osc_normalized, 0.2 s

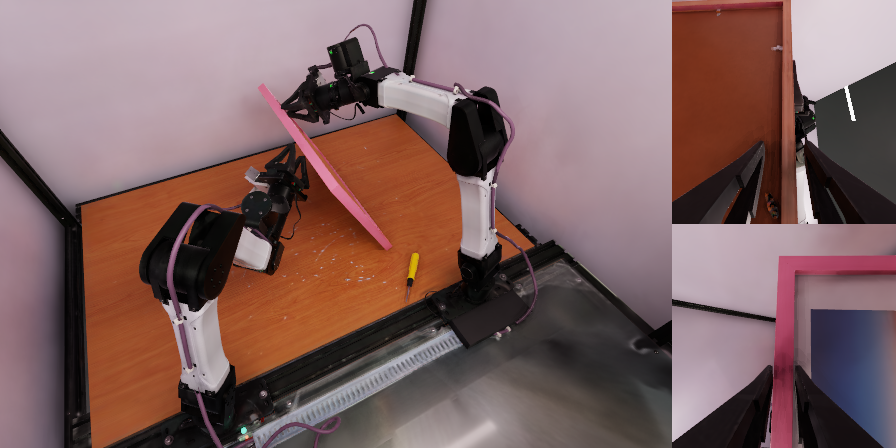R 501 -61 297, 54 74 -40, 0 -47 -88, 20. L 361 -22 274, 68 -65 35, -1 47 88, 39. Camera -250 178 782, 59 -29 -76, -44 -90 0

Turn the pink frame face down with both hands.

[0.000, 0.000, 0.000, 0.000, 0.000, 0.000, 0.99, 0.002, -0.035, 0.021, 0.000, 0.000, 0.000, 0.13]
